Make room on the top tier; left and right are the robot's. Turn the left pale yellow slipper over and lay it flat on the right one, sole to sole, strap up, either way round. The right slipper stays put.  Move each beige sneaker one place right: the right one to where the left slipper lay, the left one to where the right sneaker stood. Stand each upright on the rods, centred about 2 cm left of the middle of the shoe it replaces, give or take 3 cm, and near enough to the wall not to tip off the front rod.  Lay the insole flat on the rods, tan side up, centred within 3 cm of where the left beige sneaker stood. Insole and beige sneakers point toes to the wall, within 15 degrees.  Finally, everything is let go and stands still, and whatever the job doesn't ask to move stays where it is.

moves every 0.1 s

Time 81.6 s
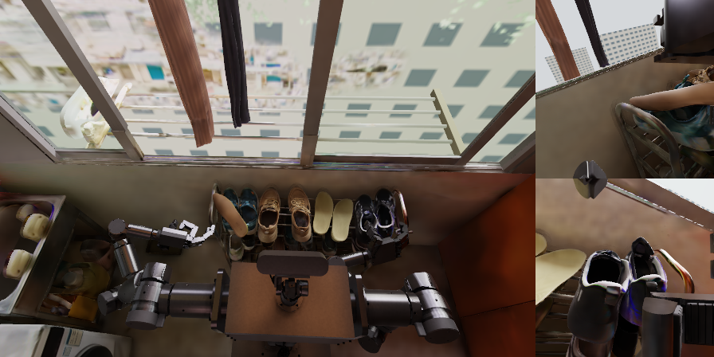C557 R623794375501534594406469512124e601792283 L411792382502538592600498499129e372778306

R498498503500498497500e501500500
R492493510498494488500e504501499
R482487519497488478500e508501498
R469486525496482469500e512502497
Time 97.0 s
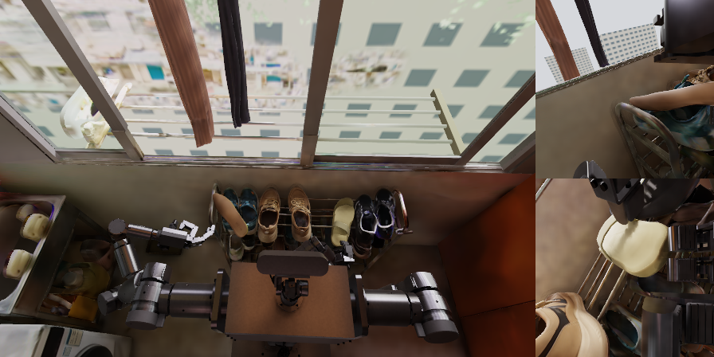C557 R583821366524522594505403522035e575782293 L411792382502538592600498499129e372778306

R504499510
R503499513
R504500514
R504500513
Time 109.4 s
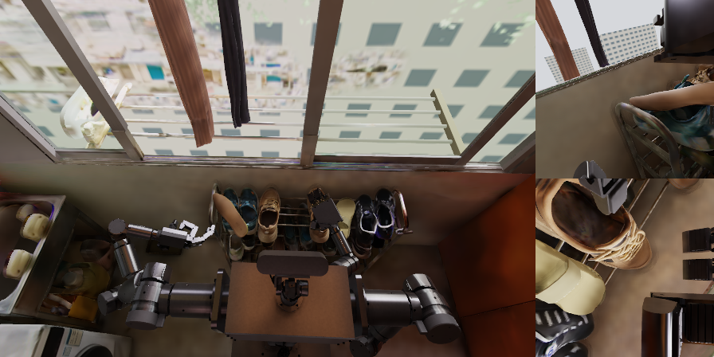C557 R555794400505589545493545411072e592789272 L411792382502538592600498499129e372778306

R452511508498496502500e476495515
R440511508498494502500e473492519
R433508507497493502500e470489521
R429503505498493502500e467486522
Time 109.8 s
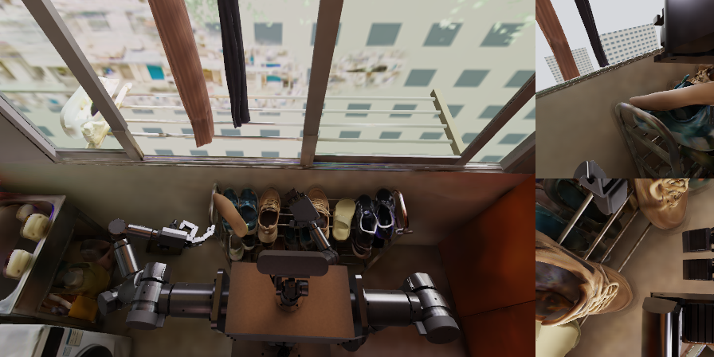C557 R529798404499591541500541409072e581785281 L411792382502538592600498499129e372778306

R430500501498493502500e470485520
R436495500499494501500e472484519
R446492499499495501500e478485517
R458492497499496501500e485489514
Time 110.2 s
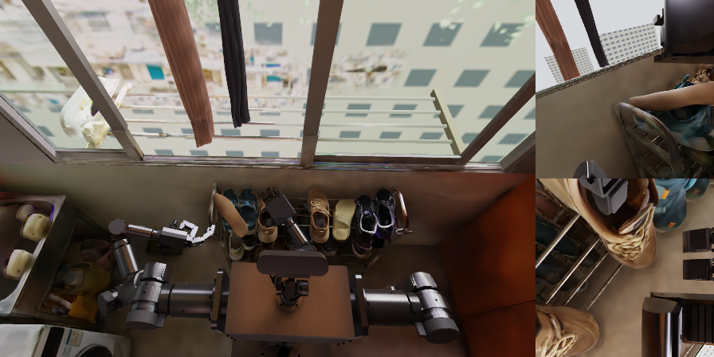C557 R504796405495591540507540409073e570779288 L411792382502538592600498499129e372778306

R475495498499497502500e492494508
R489498498499499502500e498498504
R499499500
hold
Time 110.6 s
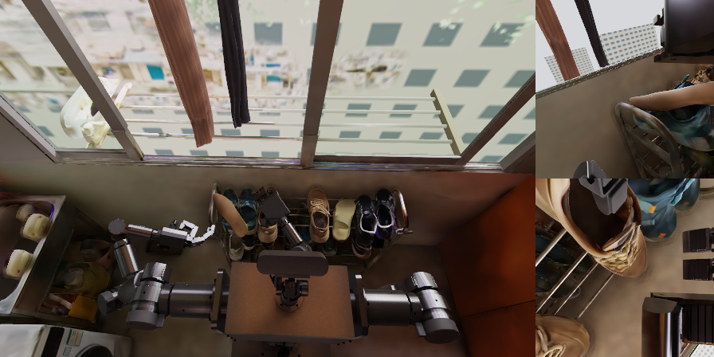C557 R499795405494591540509540409073e568778290 L411792382502538592600498499129e372778306

hold
hold
R500505503
R499511505499499500500
R499512506
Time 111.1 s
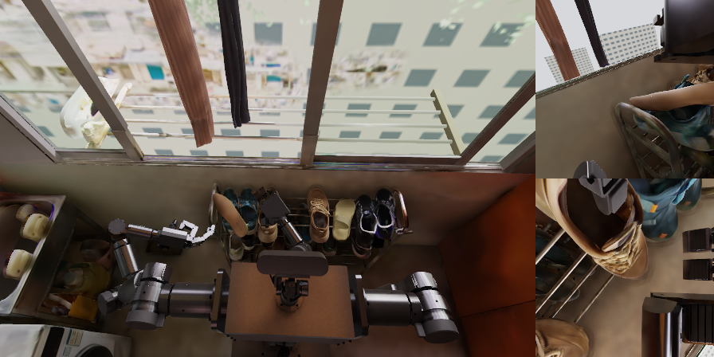C557 R499797406493592539509540409073e570778292 L411792382502538592600498499129e372778306

R499512505
R499511505
R500511505e512505515
R500511505e512505516
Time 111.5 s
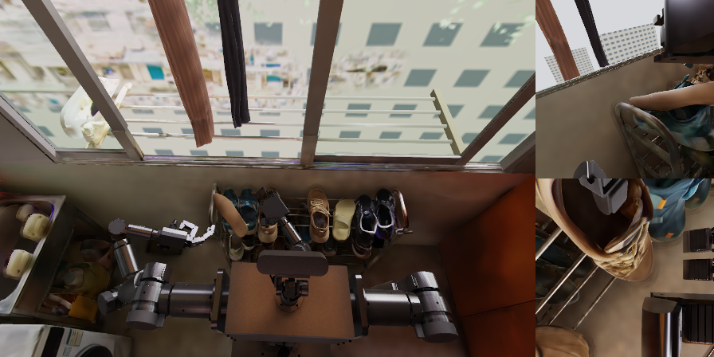C557 R498803408493592539509540409073e574780298 L411792382502538592600498499129e372778306

R499511504
R499509504
R499508504
R500507503
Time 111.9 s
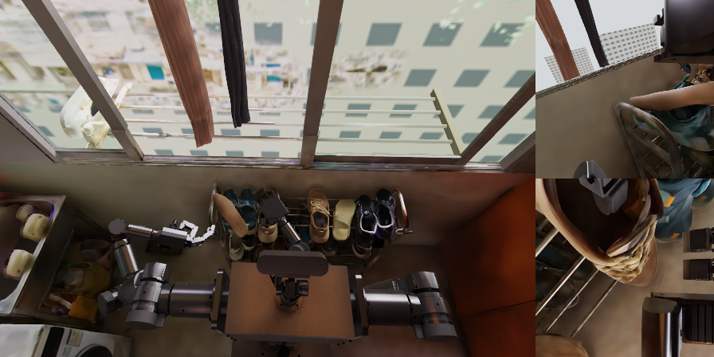C557 R498806410493592539509540409073e577781303 L411792382502538592600498499129e372778306

R500505503
R500503502500499501460
R500501500500499501460e504501504
R501501500500500499475
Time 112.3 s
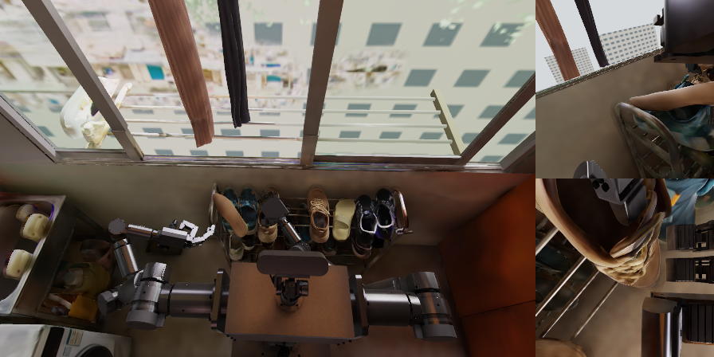C557 R498808410492592539510540409031e579781305 L411792382502538592600498499129e372778306

R500500500500500500468
hold
hold
hold
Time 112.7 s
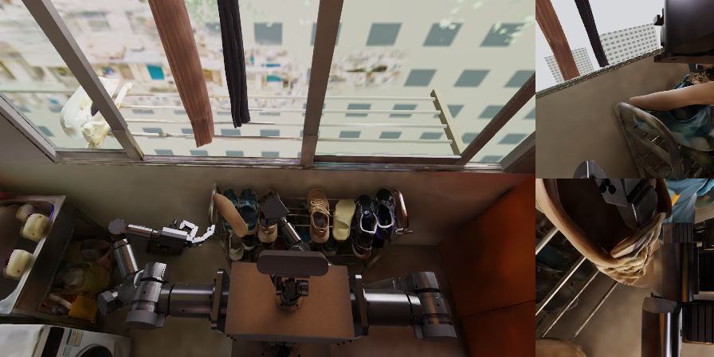C557 R498808410492592539510540409000e579781305 L411792382502538592600498499129e372778306

R500486501507500500500
R500473502514499499500
R501483502510499499500
R501496501
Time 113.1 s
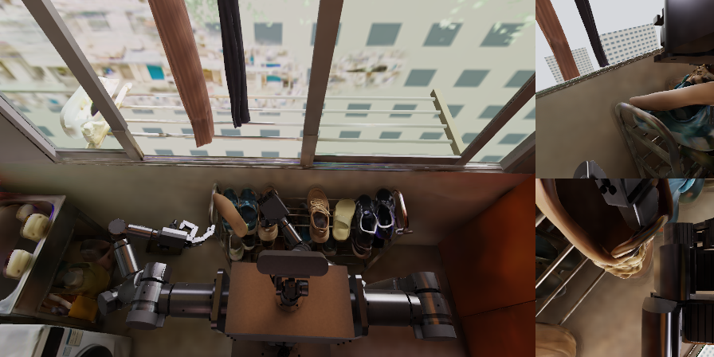C557 R498803410493587550511550414000e582782307 L411792382502538592600498499129e372778306

hold
hold
hold
hold
R504501501e502502498
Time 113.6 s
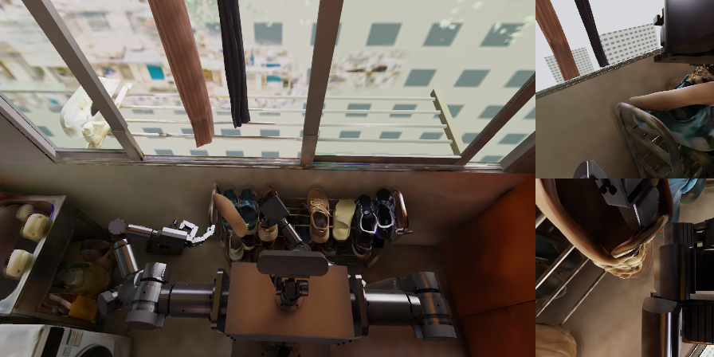C557 R498803410493587549511550414000e582782307 L411792382502538592600498499129e372778306

R517504502499501500500e510507495
R533507502e522513490
R545508502e531516487
R551508500e536516485
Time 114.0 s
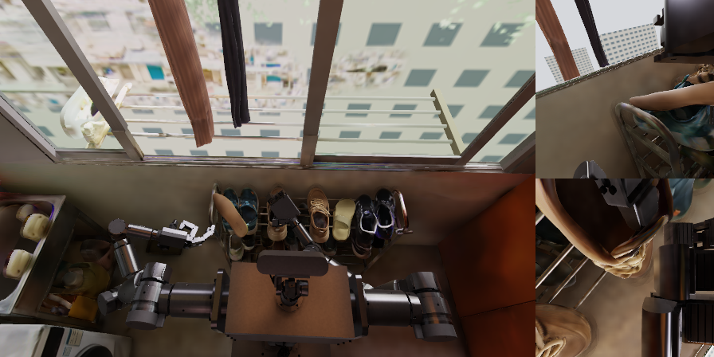C557 R513804411492587549510549414000e591787302 L411792382502538592600498499129e372778306

R552502498500501498500e538514485
R547500496500500497500e535511486
R535499495e528507488
R522499497e518504493
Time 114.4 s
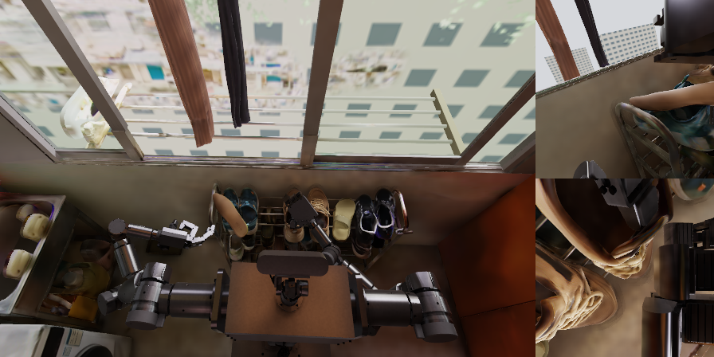C557 R531804409494587549511549414000e604792296 L411792382502538592600498499129e372778306

R508500498e507501497
hold
hold
hold
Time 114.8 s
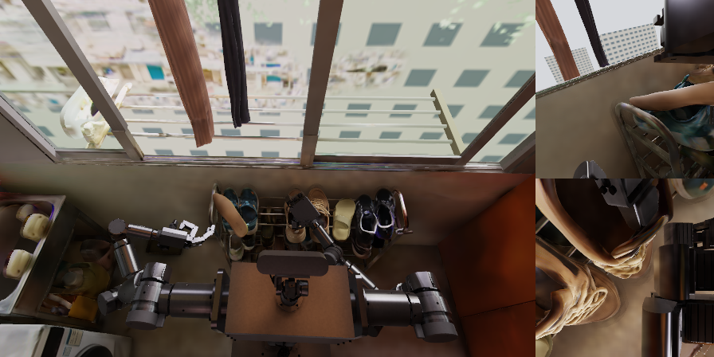C557 R532804408494587548511549413000e606792296 L411792382502538592600498499129e372778306

hold
R500506500501501500500
R500512500
R501512500501501500500 Le487492492
R501507500501501500540 Le487492492
